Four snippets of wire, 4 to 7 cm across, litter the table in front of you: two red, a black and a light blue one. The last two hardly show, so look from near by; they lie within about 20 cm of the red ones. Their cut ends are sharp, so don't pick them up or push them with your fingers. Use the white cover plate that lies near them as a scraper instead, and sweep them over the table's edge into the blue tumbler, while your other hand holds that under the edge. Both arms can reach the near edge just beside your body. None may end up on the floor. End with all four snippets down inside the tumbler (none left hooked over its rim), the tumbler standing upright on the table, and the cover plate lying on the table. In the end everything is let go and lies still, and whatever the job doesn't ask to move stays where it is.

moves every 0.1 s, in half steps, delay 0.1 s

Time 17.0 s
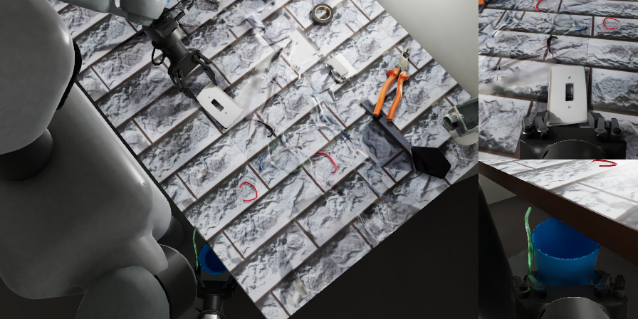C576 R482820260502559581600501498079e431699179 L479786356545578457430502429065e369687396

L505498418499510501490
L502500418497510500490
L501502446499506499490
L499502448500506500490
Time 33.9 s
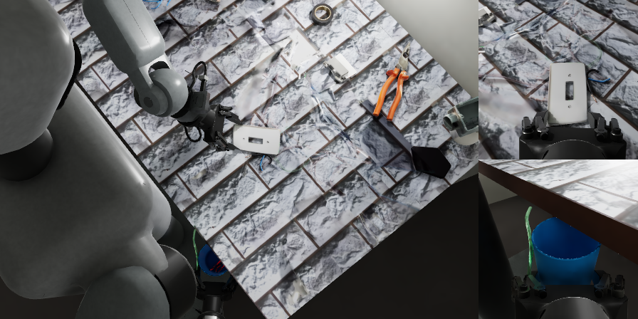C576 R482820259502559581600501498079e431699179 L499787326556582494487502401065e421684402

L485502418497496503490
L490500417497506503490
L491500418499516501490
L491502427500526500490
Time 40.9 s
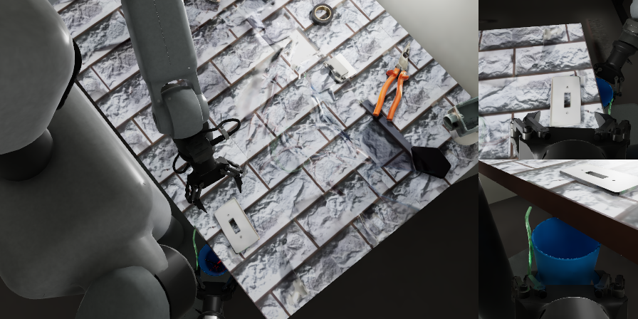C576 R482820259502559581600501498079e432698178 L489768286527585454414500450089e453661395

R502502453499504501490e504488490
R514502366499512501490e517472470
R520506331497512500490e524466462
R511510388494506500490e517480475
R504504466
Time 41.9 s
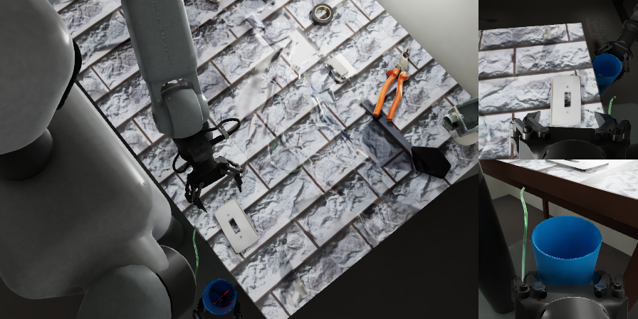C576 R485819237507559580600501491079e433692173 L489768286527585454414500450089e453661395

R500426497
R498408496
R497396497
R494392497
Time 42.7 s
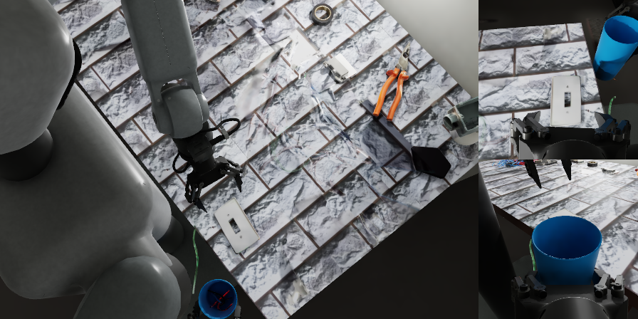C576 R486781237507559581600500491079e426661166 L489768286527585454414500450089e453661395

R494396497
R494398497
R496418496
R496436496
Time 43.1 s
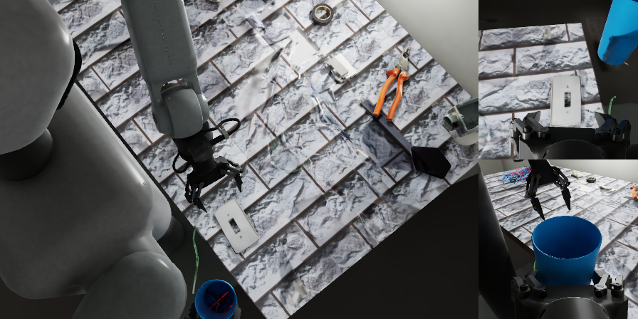C576 R485761237507559581600501491079e424645166 L489768286527585454414500450089e453661395

R497466497
R499488499
hold
hold
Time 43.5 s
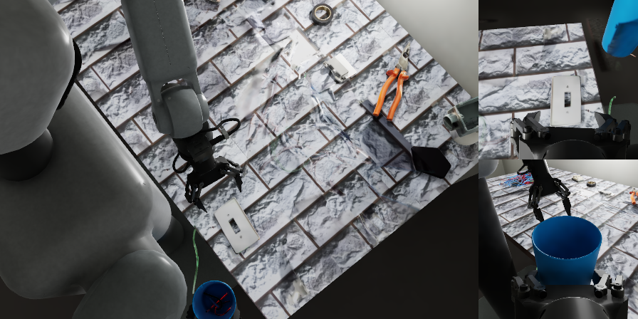C576 R485757237507559580600501491079e425641166 L489768286527585454414500450089e453661395

hold
R516508509e505514494
R559526530500504500490e529552478
R610542561503506500490e562594462
R641544581503504497490e587618458
R636532582501502496490e592610465
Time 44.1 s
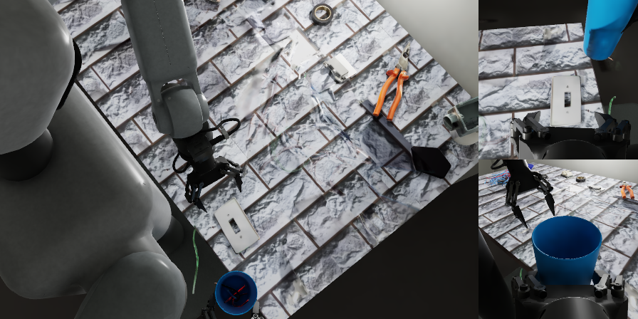C576 R502765245510560579599502486079e432651162 L489768286527585454414500450089e453661395

R597514563e570574480
R544504532e535534492
R513502509
hold
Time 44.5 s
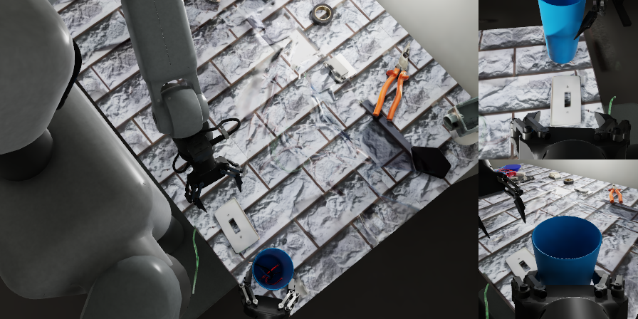C576 R514767252511559580599501486079e442663159 L489768286527585454414500450089e453661395

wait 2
R500504500
R500506500
R500506500
R501504501
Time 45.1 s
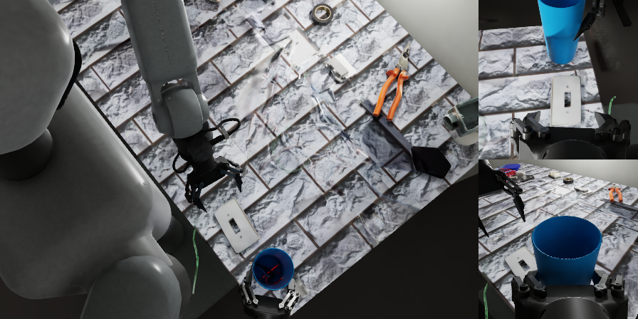C576 R515768253511560580599501486079e442663159 L489768286527585454414500450089e453661395

R500504500
R500506500
R500506500
R501506499
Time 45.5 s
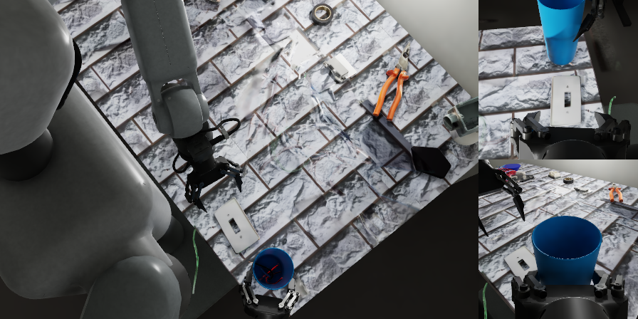C576 R515768253511559580599501486079e442664159 L489768286527585454414500450089e453661395

R500500500
hold
hold
hold
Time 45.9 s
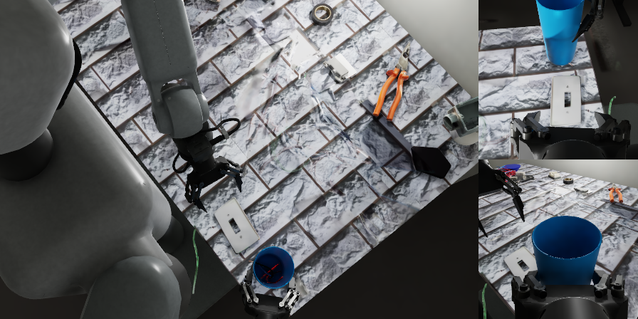C576 R515768253511559580599501486079e442664159 L489768286527585454414500450089e453661395

hold
R500500500500500500514
R500500500500500500511
R500500500500500500510
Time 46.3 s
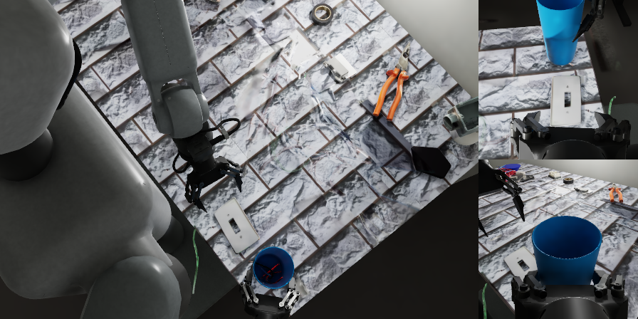C576 R515768253511559580599501486085e442664159 L489768286527585454414500450089e453661395

hold
R498488482
R494474465
R489458438
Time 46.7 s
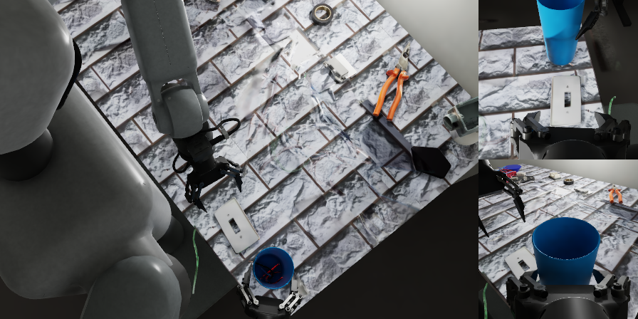C576 R514766250511559580599501486089e441660159 L489768286527585454414500450089e453661395

R487448423
R489456427
R489468438
R493484466
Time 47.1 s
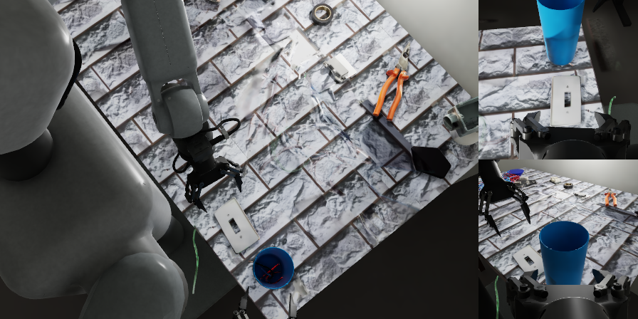C576 R512756238511559580599501486089e437651160 L489768286527585454414500450089e453661395

R498496485
hold
hold
hold
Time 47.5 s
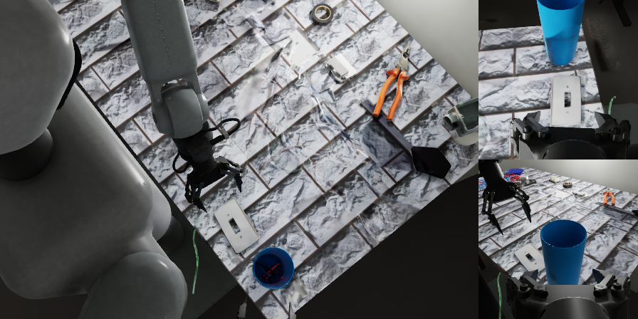C576 R512756236511559580599501486089e436649160 L489768286527585454414500450089e453661395

hold
hold
hold
hold
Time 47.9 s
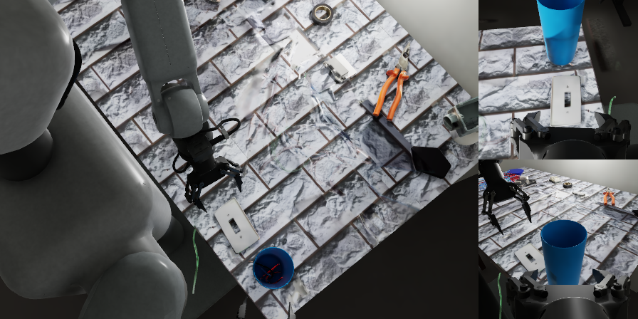C576 R512756236511559580599501486089e436649160 L489768286527585454414500450089e453661395

hold
hold
hold
hold
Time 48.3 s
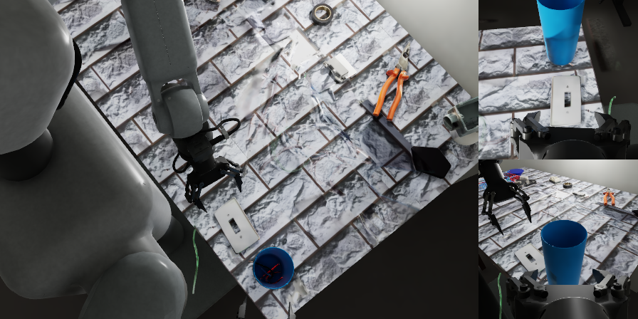C576 R512756236511559580599501486089e436649160 L489768286527585454414500450089e453661395

hold
hold
hold
hold
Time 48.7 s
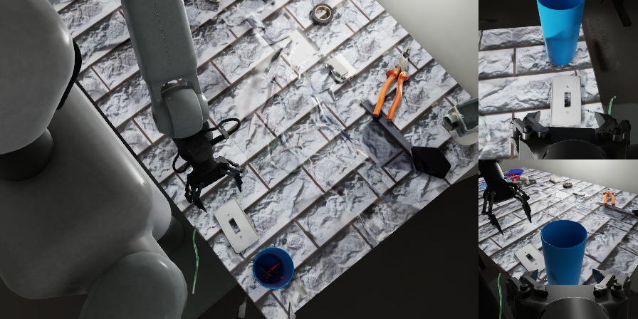C576 R512756236511559580599501486089e436649160 L489768286527585454414500450089e453661395

done
